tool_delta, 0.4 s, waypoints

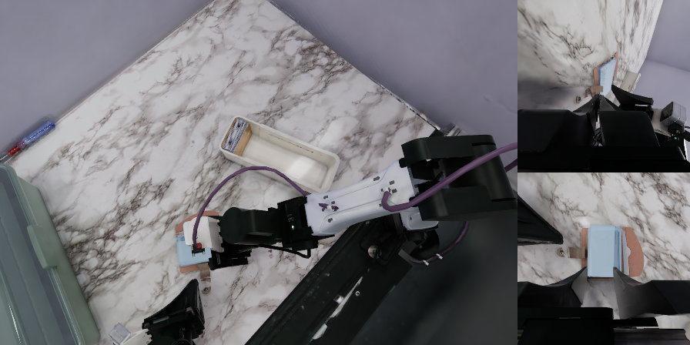R -91 721 64, -77 61 -15, -19 0 98, 49. L -140 705 -21, -24 57 78, -16 -82 55, 0. Camera 752, 0 95 31, 100 0 0

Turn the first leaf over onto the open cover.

R505504497518499511496 L500500500500500500500
